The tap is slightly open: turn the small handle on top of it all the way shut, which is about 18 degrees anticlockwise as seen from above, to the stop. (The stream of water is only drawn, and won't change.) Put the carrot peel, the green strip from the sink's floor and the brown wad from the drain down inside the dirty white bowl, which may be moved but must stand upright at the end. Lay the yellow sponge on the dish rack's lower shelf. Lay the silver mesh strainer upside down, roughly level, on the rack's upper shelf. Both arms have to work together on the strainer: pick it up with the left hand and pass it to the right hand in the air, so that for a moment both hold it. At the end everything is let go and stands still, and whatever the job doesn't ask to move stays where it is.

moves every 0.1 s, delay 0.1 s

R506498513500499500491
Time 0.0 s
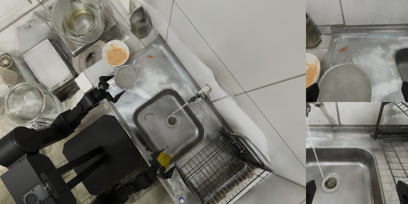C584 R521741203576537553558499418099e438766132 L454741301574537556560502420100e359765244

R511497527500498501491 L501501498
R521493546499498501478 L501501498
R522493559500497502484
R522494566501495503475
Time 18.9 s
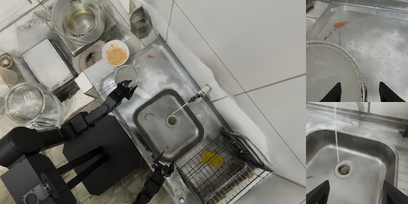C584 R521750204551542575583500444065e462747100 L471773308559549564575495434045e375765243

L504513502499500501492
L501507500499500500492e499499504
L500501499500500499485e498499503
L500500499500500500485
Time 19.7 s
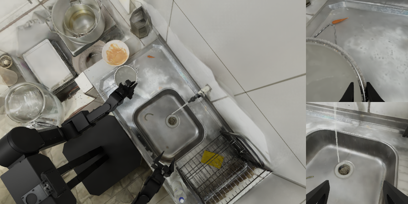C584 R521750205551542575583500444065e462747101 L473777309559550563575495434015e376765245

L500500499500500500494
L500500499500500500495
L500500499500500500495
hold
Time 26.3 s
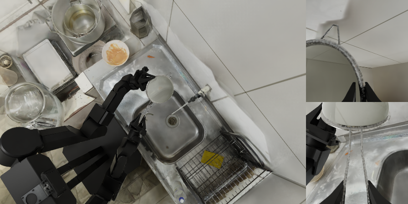C584 R485743259538520590578545457026e445765149 L503722303585447501456432559013e411754244

L500501500499500500526
L500501500499500500506
R499502499
hold
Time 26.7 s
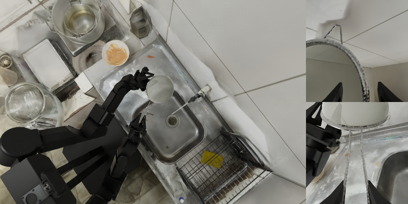C584 R485743259538520590579544457026e445765149 L503722303584446501456432559042e411754244

R499502499
R499502499 L491511506
L482521511
L473532515506498505500
L465544519511495511500e456516519
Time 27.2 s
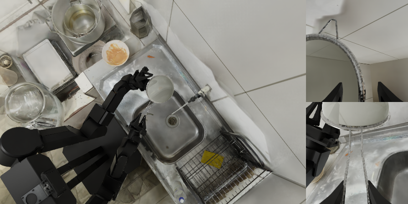C584 R485743259538520590579544457026e445765149 L500721303582443499454433558042e409755244

R510495490498507499490e505499500 L467538511519493517500e449517520
R520488481496515498490e504499503 L473522500525494520500
R527475471495521496490 L477504494529495519500
R530464467496525496490 L475498495530494517500
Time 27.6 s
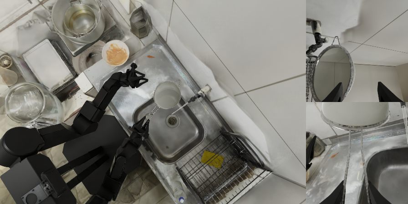C584 R493744252553527580570539441026e446765150 L490734306593464494468412534042e394760250

R533458467498527496490 L473501497530493517500
R533457469498528496490 L473505496529494518500
R537464467497528497490e523490529 L474504495529494518500
R540470468496527499490e530487526 L474501495530494517500
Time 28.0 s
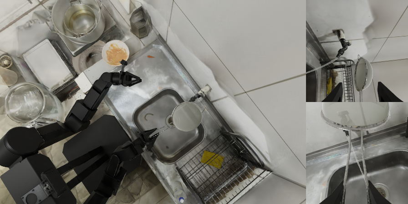C584 R507732236582530549541528413026e448764157 L482734304599490494490401494042e381761254

R545476470493525499490 L474502494529495518500
R550486468493526503490 L474503494529495518500
R552494467493526506490 L474501494529495517500
R551496472494523508490e526482523 L475502492528495517500
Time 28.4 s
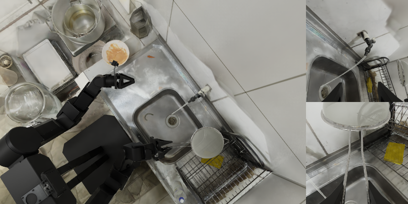C584 R525723220594533511505518402026e458758166 L473736303599516504516412456042e369761260

R552499472493522510490e527480522 L476501492528495517500
R554501471493522510490 L476501492528495517500
R555503470494522510490 L476501492529495518500
R554504472493521511490 L476502490528496518500
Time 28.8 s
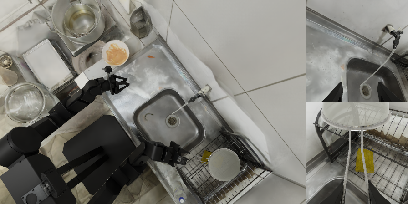C584 R545722207587544478472508404026e469751174 L465736302590535525542443429042e359758265

R539515479494515509490e514482519 L477502489527497517500
R526524485496509505490e502493511 L477503490527496518500
R507534495499504505490 L480505491522497516500
R499535507500500505490 L484504491518499512500e488496503
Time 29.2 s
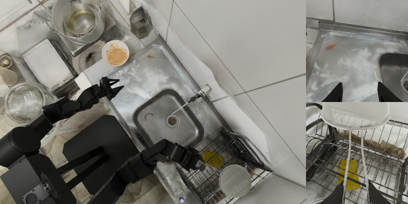C584 R560725198578547459454500411026e475745179 L457737299578542547557485419042e353754270

R496528506500499503490 L488504497511498507500e491499499
R496522505 L494506496502500503500
R496513505 L496503499
R497507505 L496502501
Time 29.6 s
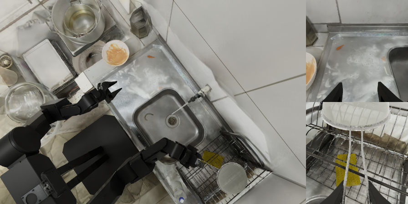C584 R560733198577548459453499412026e474746178 L454737298574541553559499419042e351754271

R497505505 L496502501
R497505505 L496502501
R497505505 L496502500
R497504504 L497501500
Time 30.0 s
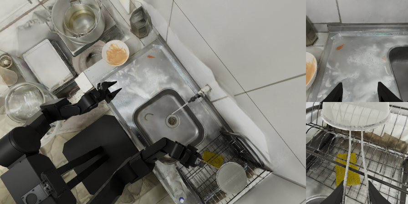C584 R560733198577548459454499411026e473746178 L454737298574542553559499419042e351754271

R498504503
R498504502
R499503502
R499503501
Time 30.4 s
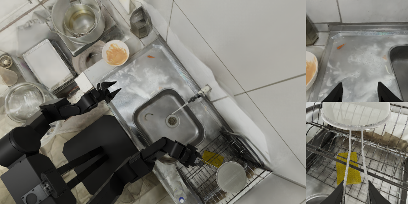C584 R560734199577549459454499411026e473746179 L453737298574542553559500419042e350753271

hold
hold
hold
hold
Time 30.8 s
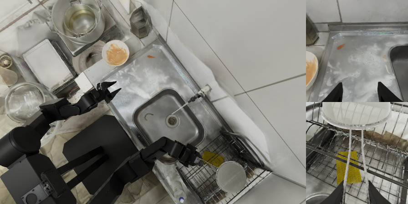C584 R559734199577549459454498411026e473746179 L453737298573542554559500419042e350753271

hold
R500500499500501500530 L507507511499499501500
R500500499500501500530 L513514521498499502500
R491491504500500499526 L522526538497497505500
R482482508500500499508 L529529550497496505500
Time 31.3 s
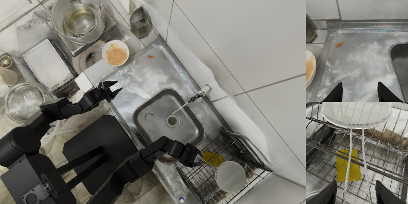C584 R559736200576550459454497411050e472747179 L456742300573544553559500419042e352753272

R471480516500497495500 L532531554496496505506
R465479519500495491500 L530534554495495506506
R457486522498490487500 L530534553495495505506
R453490524498487485500 L531534552495495504500
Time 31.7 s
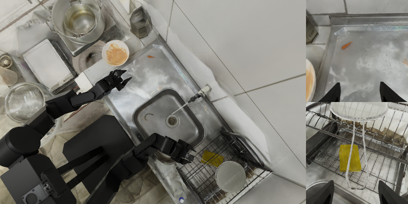C584 R547732206581545462458497409054e464750181 L466752319568550554561502421048e361750279

R461493518498489487500 L532535546494496504500
R472492514500492490500e494509483 L531536542495497503500
R488489505501496494500e509502487 L529534539496497502500
R500486499499498495500 L528537536496498502500
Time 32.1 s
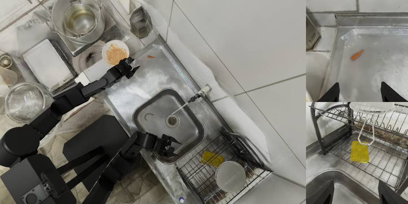C584 R532733215590534473471499404054e454756177 L476763338564553556564503423050e373745284

R505489492500501496500 L527536530496499501500
R505489493500502496500 L524536527495498501500
R505490493500501497500 L520532517495499501500
R505490494501501497500e512498494 L517529509496499501500
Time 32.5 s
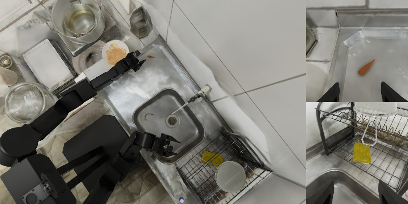C584 R532732215591533474473498404054e456756176 L484775350563554556565503424050e385740288

R504492494501501497500e510498494 L512519502497499500500
R503492499 L505516497496499502500
R500494502 L503510496496499501500
R499497502 L503509496497499501500
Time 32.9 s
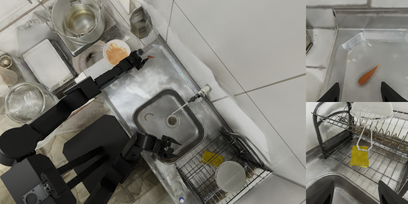C584 R533731213591531473471499404054e458756174 L488777353563553556565503424050e391737289

R499499502 L503509496497500500500
L504509495497500500500
L502507497
L502502498
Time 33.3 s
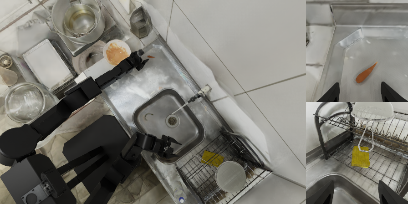C584 R533730214591531473472500404054e458756174 L488780352563555555565501424050e391737289

hold
hold
hold
L508508503
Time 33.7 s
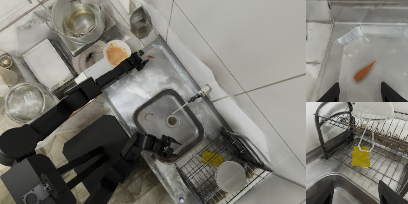C584 R533730214591531473472500404054e458756174 L488780351563556554565501424050e393737288

L515517507500499500500
L514521508499498502500
L512520506499499503500
L506514505
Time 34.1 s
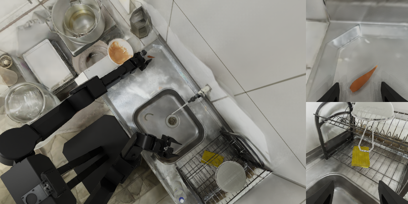C584 R533730214591531473472500404054e458756174 L493786354563555555566500425050e401732289

L502509505
L501503503
L501504501
L502504500
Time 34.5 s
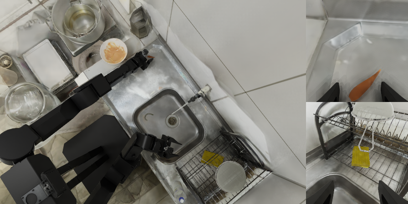C584 R533730214591531473472500404054e458756174 L494788356562555556567499426050e408726290

L501505499
L500505498
L500503498
L500503498
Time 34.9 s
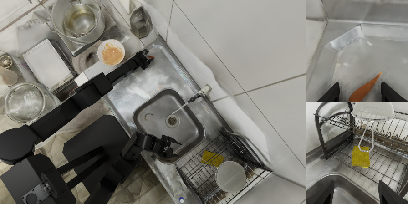C584 R533730214591531473472500404054e458756174 L495788356562555556567499426050e411724290

L500502498
L500503498
L501502498
L500502498
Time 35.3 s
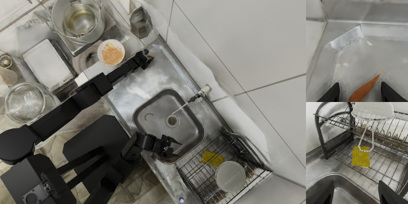C584 R533730214591531473472500404054e458756174 L495788356562555556567500426050e411723290

L500502498
L501502498
L500502498
L500502498
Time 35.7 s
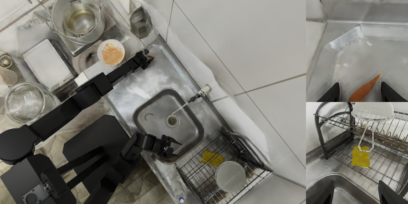C584 R533730214591531473472500404054e458756174 L495788356562555556566501425050e411723290

L501502498
L501502498
L500502498
L500502499
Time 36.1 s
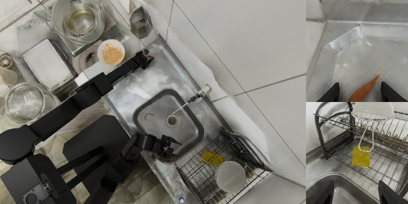C584 R533730214591531473472500404054e458756174 L495788356562555556566501425050e411723290

L500502498
L500502499
L500501498499500500491
L499502499499500500491
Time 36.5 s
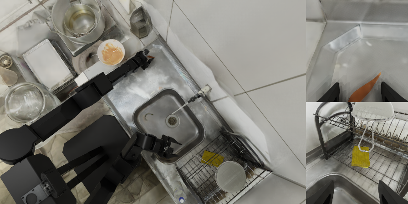C584 R533730214591531473472500404054e458756174 L496788356562555555566501425048e411723290

L499499499500500499482
L496498502500499500482
L496493502501500499482
L496488505500499499485
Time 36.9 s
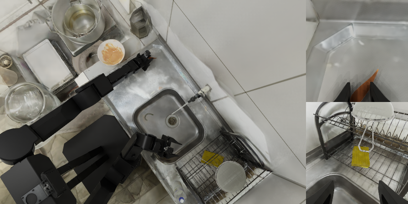C584 R533730214591531473472500404054e458756174 L497788353562557554565500424021e411725289

L495488507501499498488
L495488511502499498491
L495489512502499498495
L495489513502498498495
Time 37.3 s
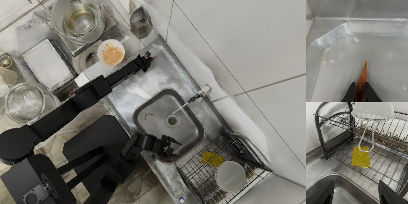C584 R533730214591531473472500404054e458756174 L497788352562558553564500423012e408728288

L495489513502498498495
L496489512
L497490510
L500493505
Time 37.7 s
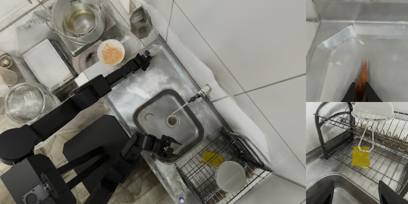C584 R533730214591531473472500404054e458756174 L496787354562557554565501424012e407728289

L502496502
L501498501
hold
L495485501
L490471501
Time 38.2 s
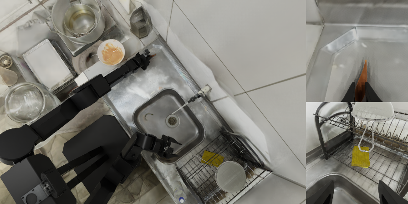C584 R533730214591531473472500404054e458756174 L495786354561557554566501425012e405728290

L482451503501501497490
L478440503
L468441503500502500490
L458452501497502503490
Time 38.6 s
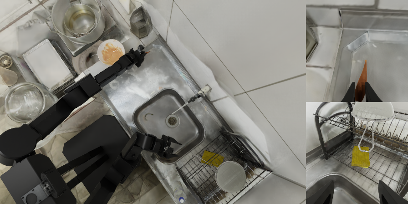C584 R533730214591531473472500404054e458756174 L485772355559561553566501425012e390734292

L447472502494501507490
L441487502492501510490
L440492503492501511490
L440492503492500511490
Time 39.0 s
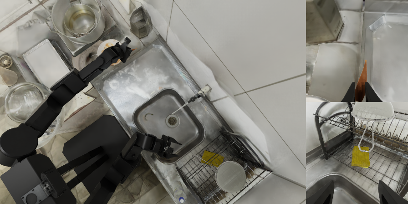C584 R533730214591531473472500404054e458756174 L463763356550575544566500425012e372734296

L441495503491500511490
L443498502491501511490
L459514502493500509490
L475527502495500507490
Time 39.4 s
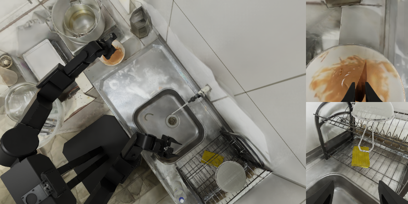C584 R533730214591531473472500404054e458756174 L440762358537587533566501425012e358730299

L490540497494500506490
L493548498493499506490
L498549494493500506490
L501543493494500505490
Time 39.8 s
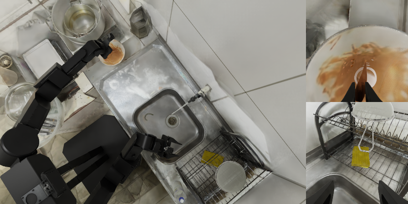C584 R533730214591531473472500404054e458756174 L434773359531591529566502425012e356729299

L503526495496500502490
L502513497
L504504498
L505503497
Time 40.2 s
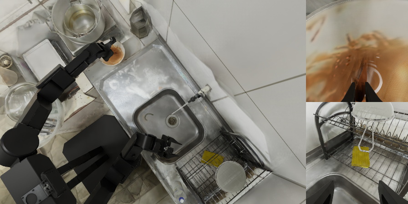C584 R533730214591531473472500404054e458756174 L433781358528593525566500425012e358731298

L505503498
L505504497
L505503498
L504501499
hold
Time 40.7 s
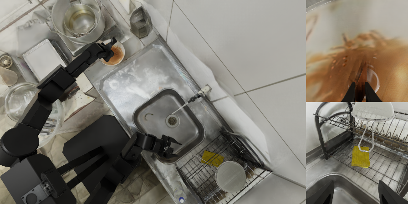C584 R533730214591531473472500404054e458756174 L434782357528593524566500425012e358731298

hold
hold
R493507505499490503500 L501500500500500500516
R486514511499480507500 L500500500500500500516
R478518509498474507500 L499485499502500499513
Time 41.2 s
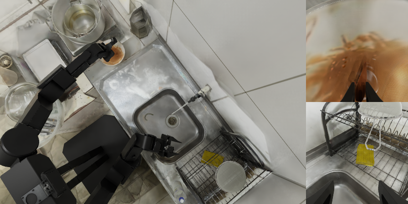C584 R532731217592535482482499402054e459757171 L435782357528593524566500425019e359731298

R474523509498471509500 L499470499503500497500
R474520510499470508500 L500452498505501495500
R474516511500471508500 L495443499506501494500
R472519513497471509500e500503465 L499451483507503494500
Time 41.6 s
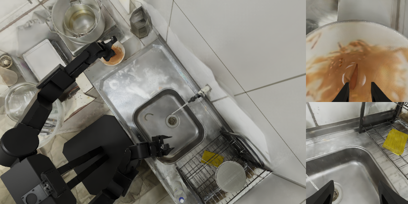C584 R524742223585548520525497403054e461760155 L437770356532591527566500425026e357731298

R469523516496471510500e499502470 L508463465506504494500
R466530520494474512493 L520482446505507495509
R466533523491476511493 L526492439504508495509e496514488
R461537531489478512488 L530498432502510495510e501515488
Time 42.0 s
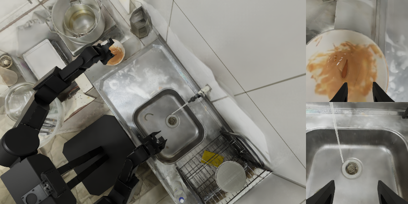C584 R511752232562563548563498422050e463759145 L441757345538586533564501424032e353732296

R462541534486481512492 L528499433503510496506
R464542537486482512489 L527498434502509495509
R463539540487483512493 L528499431501509495506
R466544536486487512493 L526499433502509496508
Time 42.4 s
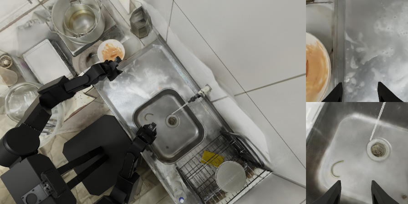C584 R497767244536580548582497443035e466758149 L452757323547582533557501418043e357739291

R472549531486490511500 L526499433501509495506e515514488
R481554523486495510500 L524499434501508495508e517512488
R486556518486498509500 L523498437503509496506
R488554515487499508500 L520497447500508496505
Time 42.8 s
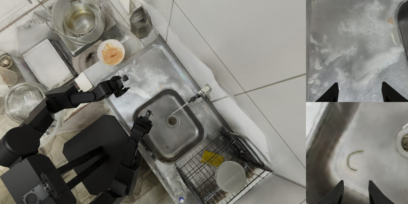C584 R489785253520591535588499453030e466756160 L463756300553578532550502413053e364744286

R489550514489500507500 L513498459499505497500
R492541511494500505500e502493520 L503498482
R493534508497499503500e503494514 L499500489
R497519503 L497500495e497496506
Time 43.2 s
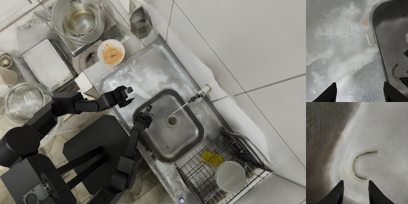C584 R487803258514596526589500454030e466755168 L469756288557576530545501411056e370748282

R496509501 L496500495e496496506
R494501505 L496499496
R494499505 L495495502
R494499505 L496498501
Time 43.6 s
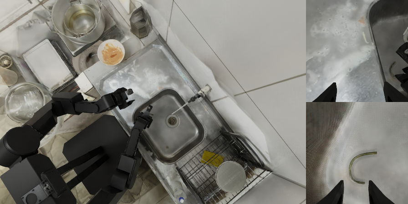C584 R488806257514596524589498454030e467754169 L469757286557577529544500410056e370748282

R494499506 L498499501
R494499505 L498501500
R495499504
R497500502
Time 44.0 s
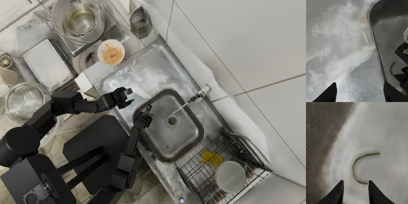C584 R487806258513596524589499454030e466754169 L468756286558577529544500410056e369747283

hold
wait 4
R500513501
R499526502500501500500
R499530500
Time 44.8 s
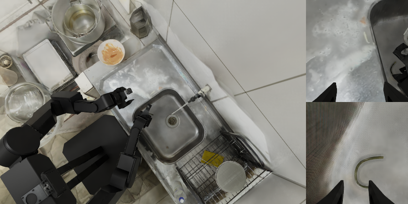C584 R486808259514596526589500454030e466754170 L468756287558577529544500410056e369747283

R499526498
R498519498
R498513497
R498508499
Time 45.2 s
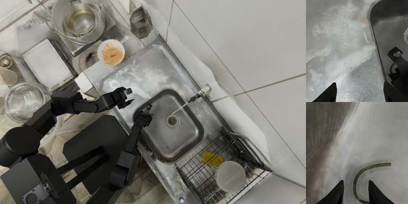C584 R487816260514596525588499453030e465753173 L468756287558577529544500410056e369747283

R498506499e505497502
R498505499e506496502
R498506498
R498505497
